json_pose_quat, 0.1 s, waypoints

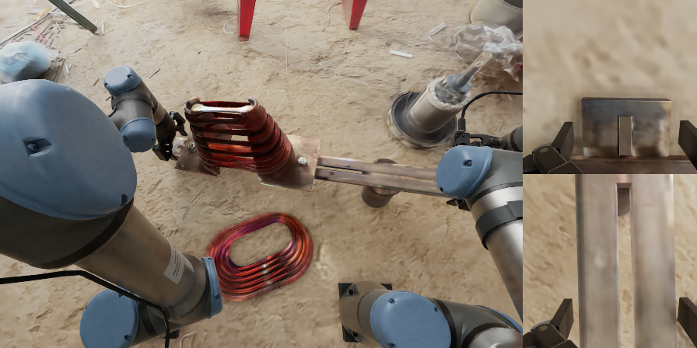R 294 -463 169, -1 0 -100, 97 -25 -1, 88. L 477 276 11, -4 -13 -99, 97 -24 0, 88. Camera 83 -9 773, 37 2 -93, 2 -100 -1
{"right": {"position": [0.294, -0.463, 0.169], "rotation": [0.002, -0.789, -0.614, 0.002], "gripper": 0.088}, "left": {"position": [0.477, 0.276, 0.011], "rotation": [0.041, 0.786, 0.615, -0.056], "gripper": 0.088}}

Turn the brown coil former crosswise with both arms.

{"right": {"position": [0.294, -0.463, 0.170], "rotation": [0.001, -0.789, -0.614, 0.001], "gripper": 0.047}, "left": {"position": [0.476, 0.275, 0.010], "rotation": [0.042, 0.786, 0.614, -0.054], "gripper": 0.081}}
